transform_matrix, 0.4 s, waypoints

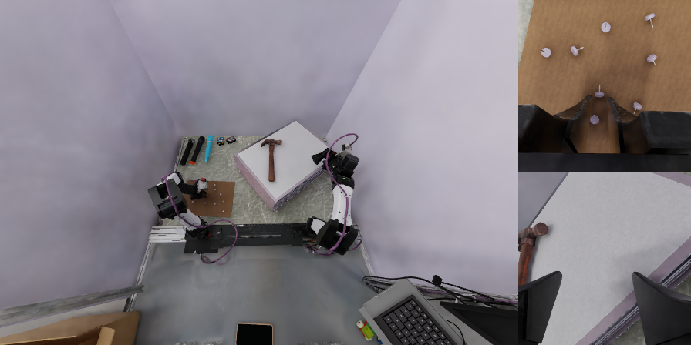R 341 -351 252, 93 15 -33, -4 -85 -52, 87. L 226 324 33, 14 -70 -70, -98 -19 -1, 20. Camera -170 18 977, 51 -3 -86, -2 -100 3
right matrix: 0.358 -0.040 0.933 0.341 -0.498 -0.853 0.155 -0.351 0.790 -0.520 -0.326 0.252; gripper: 0.087
left matrix: 0.127 -0.982 0.140 0.226 -0.684 -0.189 -0.705 0.324 0.719 -0.007 -0.695 0.033; gripper: 0.020

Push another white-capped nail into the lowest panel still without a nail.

right matrix: 0.358 -0.039 0.933 0.342 -0.498 -0.853 0.155 -0.351 0.790 -0.520 -0.325 0.252
left matrix: 0.126 -0.981 0.151 0.229 -0.677 -0.196 -0.710 0.321 0.725 -0.013 -0.688 0.022; gripper: 0.019
